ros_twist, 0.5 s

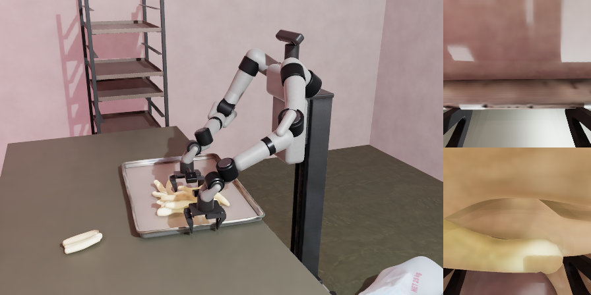R 470 77 26, 3 15 -99, 99 -11 1, 90. L 493 353 23, -1 -16 -99, -100 7 0, 89. Camera 931 1690 836, -33 -88 -34, -94 35 0

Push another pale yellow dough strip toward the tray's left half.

right_twist: {linear: {x: -0.019, y: -0.101, z: 0.146}, angular: {x: 0.02, y: 0.00, z: 0.00}}
right_gripper: {position: 0.089}
left_twist: {linear: {x: 0.000, y: 0.000, z: 0.000}, angular: {x: 0.00, y: 0.00, z: 0.00}}
left_gripper: {position: 0.089}
